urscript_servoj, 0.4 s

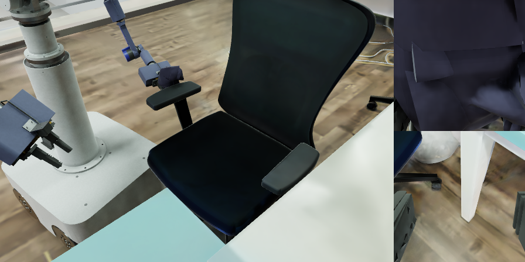R joints 9 26 3 -138 17 55 63, 374 -299 875, 63 34 -70, 48 -88 1, 41. L joints 84 98 -100 -63 42 -55 -15, 90 361 607, 89 -36 -29, -38 -93 -1, 34. Camera 906 -510 1353, -46 62 -64, 80 60 0
servoj([0.1592, 0.4540, 0.0540, -2.4005, 0.2981, 0.9581, 1.0942]) # right
rq_move(129) # right
servoj([1.4729, 1.7137, -1.7391, -1.1075, 0.7266, -0.9662, -0.2664]) # left
rq_move(149) # left

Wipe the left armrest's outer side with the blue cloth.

rq_move(127) # right
servoj([1.4707, 1.7137, -1.7384, -1.1093, 0.7270, -0.9631, -0.2692]) # left
rq_move(180) # left
